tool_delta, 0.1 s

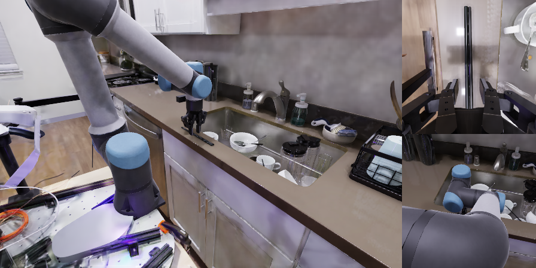R -29 399 827, 0 100 0, 78 0 63, 33. Camera 426, 0 45 89, 100 0 0

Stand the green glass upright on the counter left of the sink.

R495511471501500497501
